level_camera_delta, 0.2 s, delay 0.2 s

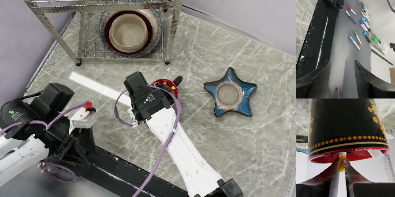R 64 648 173, 25 91 34, -64 -11 76, 11. L -170 568 -39, 80 26 -54, -20 -73 -65, 45. Camera 777, -1 97 23, 100 1 0

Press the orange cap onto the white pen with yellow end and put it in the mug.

R497507495497501499514 L500500500500500500501
